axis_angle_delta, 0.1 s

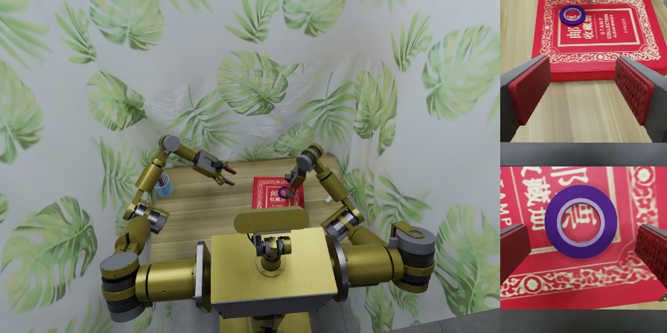R 493 -164 92, 6 23 -97, 96 -28 0, 81. L 512 105 210, -13 -73 -67, -98 18 0, 53. Camera -193 46 1306, 57 -2 -82, -7 -100 -3

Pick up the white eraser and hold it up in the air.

right position: 0.0 -1.4 0.0; rotation: -0.10 0.23 0.97 3.1; gripper: 8.3
left position: 0.0 0.0 0.0; rotation: -0.09 -0.95 -0.31 0.1; gripper: 5.5
